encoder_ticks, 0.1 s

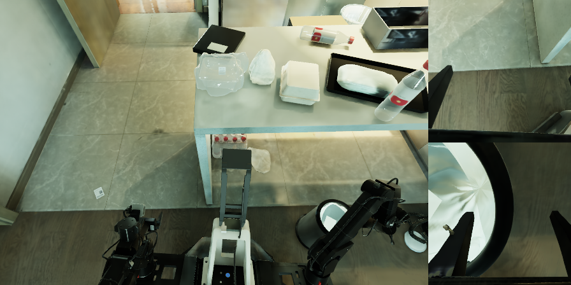R joints -65 129 -52 -19 48 -53, 202 -637 335, 41 3 -91, 7 -100 0, 65. L joints 0 1 -1 3 0 2, 134 333 555, 83 -2 -56, -3 -100 -1, 101. Camera -112 43 1477, 54 4 -84, 5 -100 -1
1311,3511,1456,1831,2598,1441,65,2045,2057,2035,2086,2045,2067,101

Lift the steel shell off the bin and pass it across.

1327,3523,1455,1816,2588,1458,64,2045,2057,2035,2086,2045,2067,101
